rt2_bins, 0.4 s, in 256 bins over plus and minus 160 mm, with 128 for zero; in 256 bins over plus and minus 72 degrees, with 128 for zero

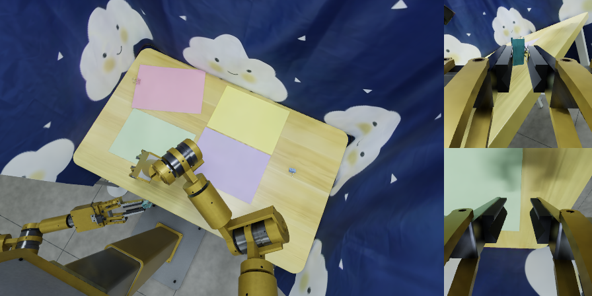R 331 106 69, -2 53 -85, -100 -5 0, 28. L 201 21 59, 61 -80 0, -72 -55 -42, 17. Camera 333 -240 893, 22 10 -97, 43 -90 1

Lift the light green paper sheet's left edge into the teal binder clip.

0 131 135 126 131 128 126 175 121 152 108 170 78 122 249
